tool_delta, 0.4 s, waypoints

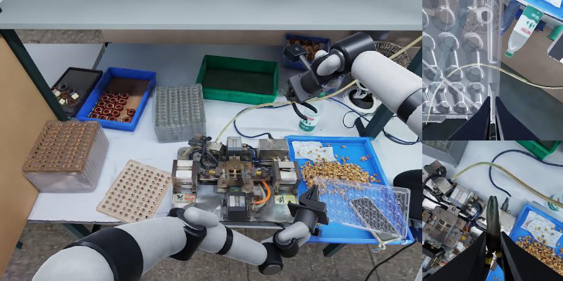R 226 507 562, -24 86 44, 88 0 48, 15. L 308 698 372, 48 0 88, -79 45 43, 4. Camera 877, 0 78 62, 100 0 0

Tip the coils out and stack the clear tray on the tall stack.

R500500500500500500485 L470512516477527501496
